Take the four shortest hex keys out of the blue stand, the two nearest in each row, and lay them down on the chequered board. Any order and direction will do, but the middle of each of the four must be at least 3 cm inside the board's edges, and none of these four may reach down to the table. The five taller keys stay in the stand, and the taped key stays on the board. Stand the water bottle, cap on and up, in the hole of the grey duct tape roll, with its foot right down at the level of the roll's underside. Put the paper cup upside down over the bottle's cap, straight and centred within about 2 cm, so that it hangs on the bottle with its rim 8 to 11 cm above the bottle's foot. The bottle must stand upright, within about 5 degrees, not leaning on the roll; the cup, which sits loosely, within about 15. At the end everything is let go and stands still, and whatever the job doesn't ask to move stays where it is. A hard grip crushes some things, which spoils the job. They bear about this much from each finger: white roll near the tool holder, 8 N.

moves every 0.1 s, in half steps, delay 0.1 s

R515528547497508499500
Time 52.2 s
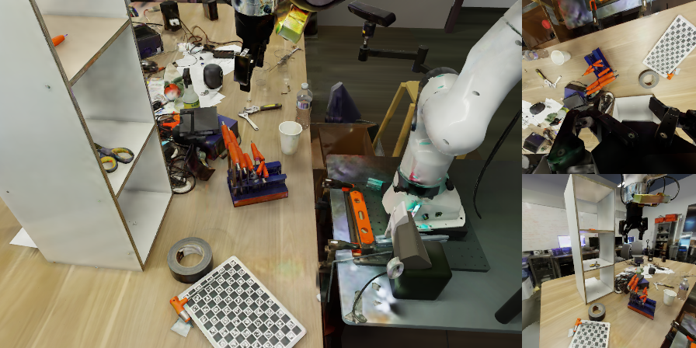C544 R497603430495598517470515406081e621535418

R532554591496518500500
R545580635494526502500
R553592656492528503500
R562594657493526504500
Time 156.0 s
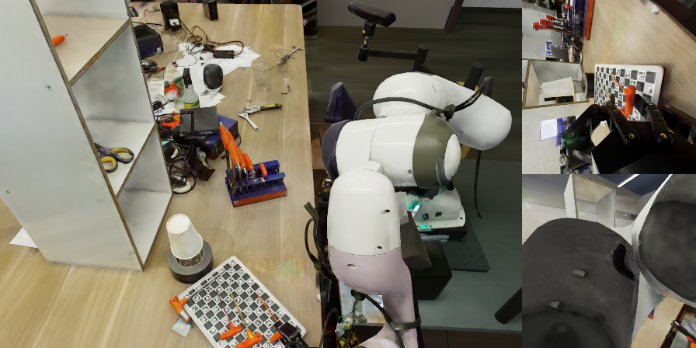C544 R513723344449543575534590471035e554597365

R501490497
R500490500
R498490501
R498490504
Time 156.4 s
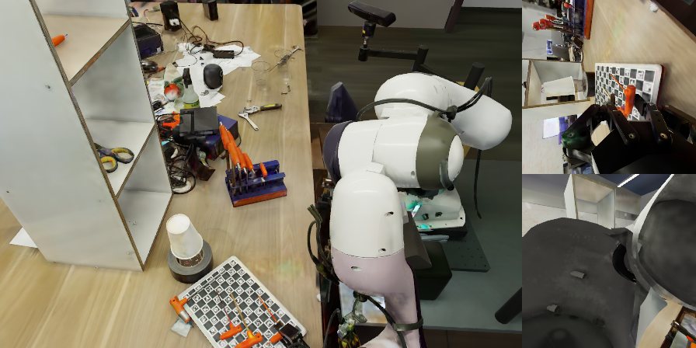C544 R513723343448543574532590471035e554597364

R498490504
R499492503
R502494503
R502498503
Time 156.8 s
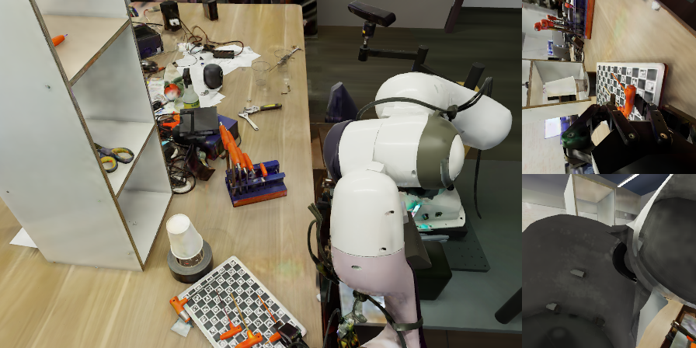C544 R513722343448542574531590471035e554596364

R505500504
R505500504
R505500504
R505500504
R505500504
R505500504
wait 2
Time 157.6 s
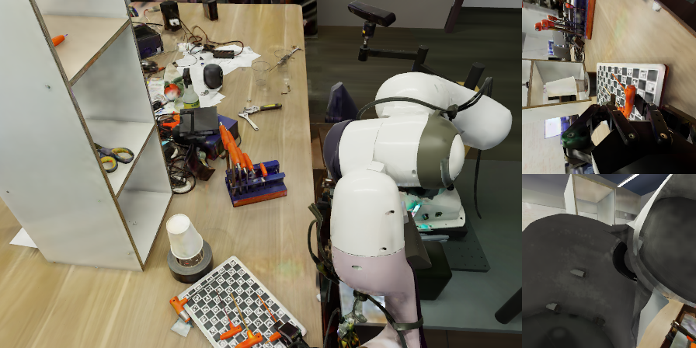C544 R513721344448542574531590471035e554596364

hold
hold
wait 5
R504502495485500488500
R507502489470500479500
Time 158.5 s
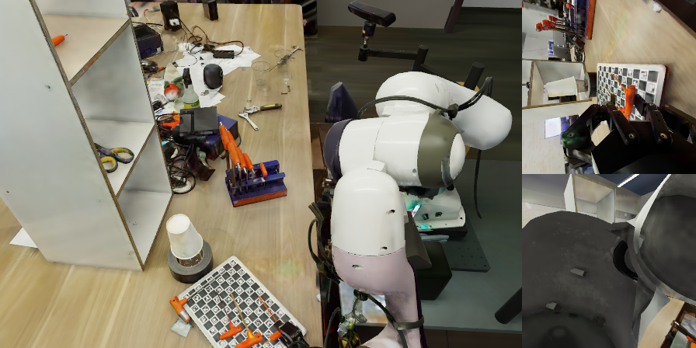C544 R513721344448542574532590471035e554595365

R508500486456500471500
R508492490451500467500
R507460493459500472500
R512436493469498477500
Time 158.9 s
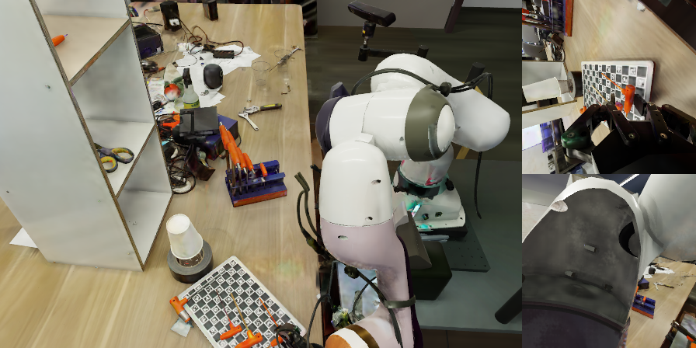C544 R514723341455562564542578454035e551587372

R515406502480502484500
R517388508489506486500
R514388553487522480500
R510394595484538470500
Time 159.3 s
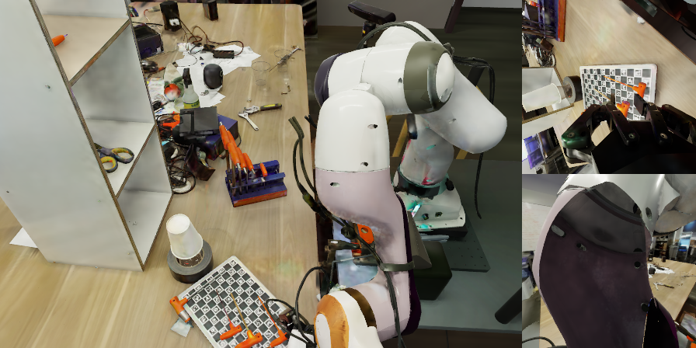C544 R516710342464572559545569443035e550573384

R502402631478552464500
R494408651474558462500
R489412651468562468500
R492416640465564475500
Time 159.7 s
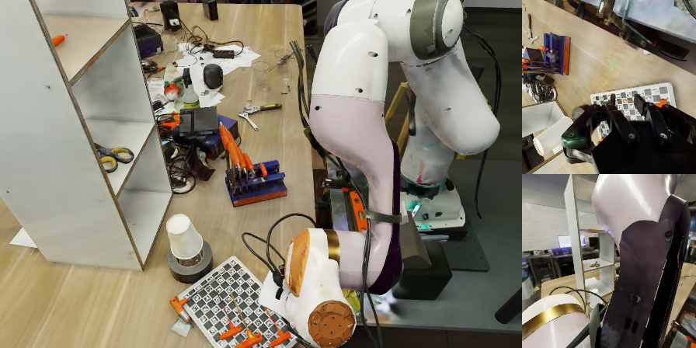C544 R518696361495581559536556425035e555557401

R489418625462568484500
R486420613459568491500
R478426608458570501500
R470430609459570510500
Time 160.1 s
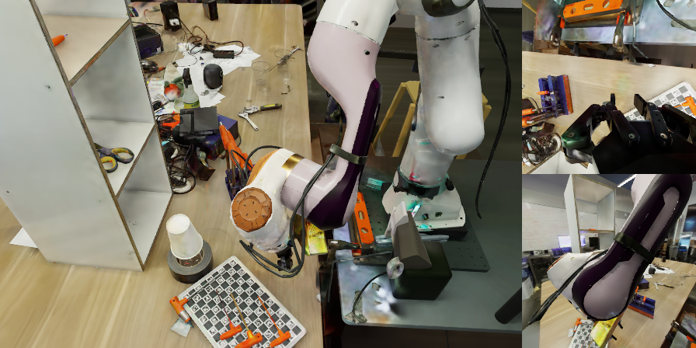C544 R518686383526589538506538408035e567545416

R462438616462570519500
R455444623465572527500
R452454634472572534500
R449458641475572539500
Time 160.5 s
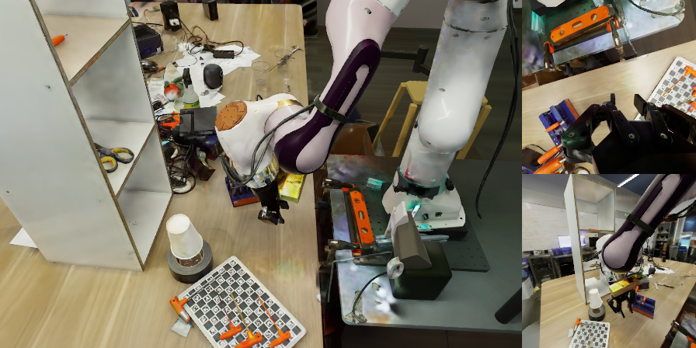C544 R515679401531595507465518408035e582538420

R456464648482570542492
R464468653486568542493
R480474659493566542493
R489478663498564542500
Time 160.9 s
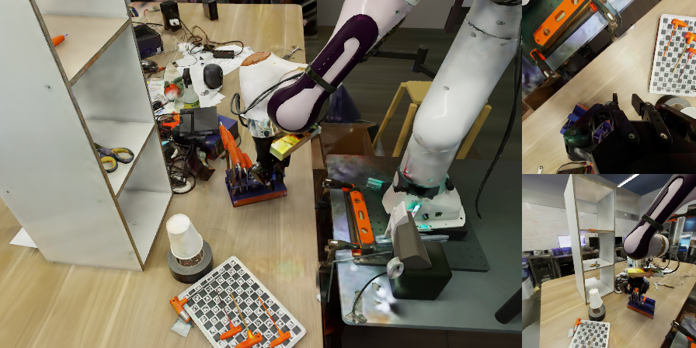C544 R511676424512598488428500431027e594535419

R500480668502564541500
R507482673505562542500
R506490659507556538500
R499500645509548532500
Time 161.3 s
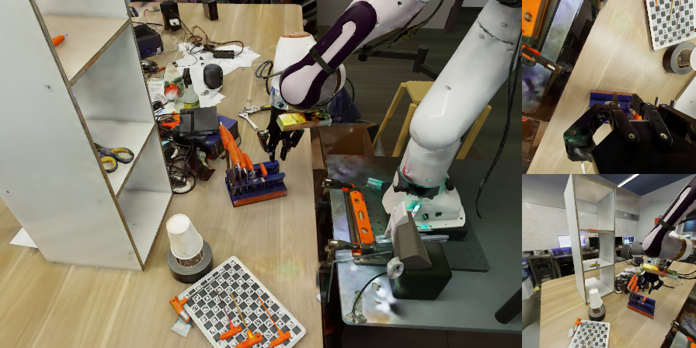C544 R514676450488598487409484463028e600534419

R484524605507532522500
R465544572505516516500
R450570544503504508500
R437590528500496504500
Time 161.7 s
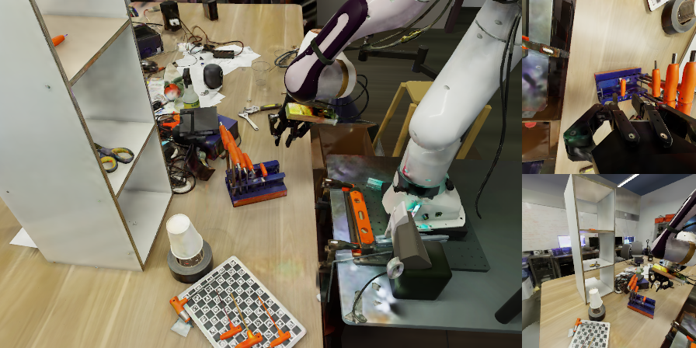C544 R517678466474597495405474483028e598535423

R424600522499492503500
R418604524499490503500
R422588519501490502500
R429570512501490502500
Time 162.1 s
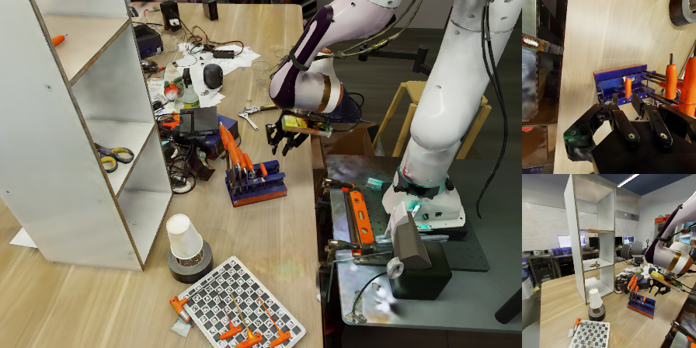C544 R515690469474596495405473484028e584538433

R438544506501490502500
R447520505500492504500
R452504507502492506500
R457498506502492506500
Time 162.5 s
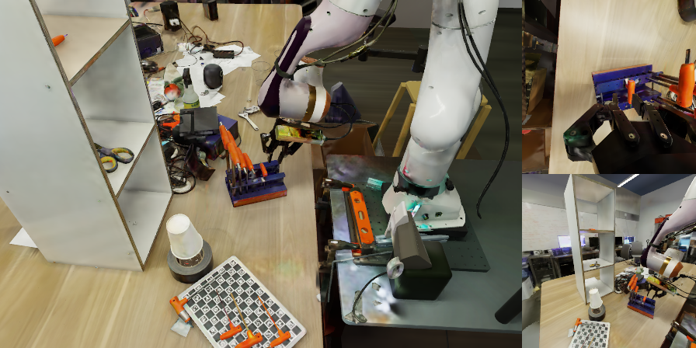C544 R512698470476597495404475484028e575542439

R458498505502490506500
R460498504502490506500
R464500504500492504500
R475506502
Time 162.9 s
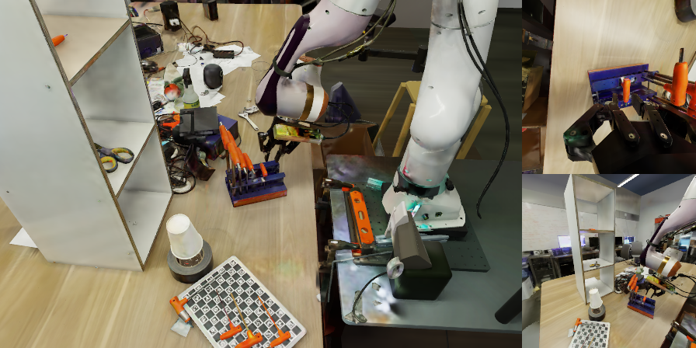C544 R509697470474596495405474482028e575542439

R488510500
R497510499
R502506499
hold
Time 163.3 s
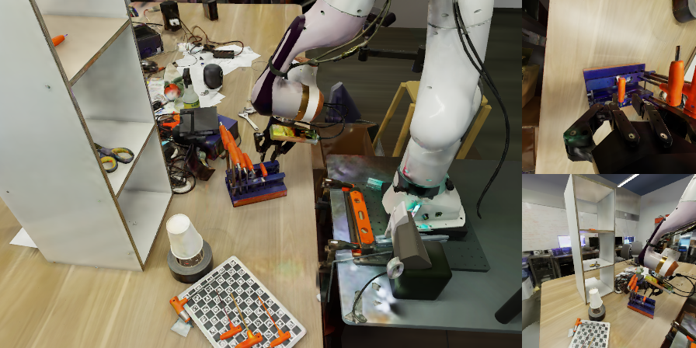C544 R506697470473596494406472480028e573543441

R502496499
R502494499
R502494499
R502494499
R502494499
R502494499
R502494499
R502494499
R502494499
R502494499
R503496498
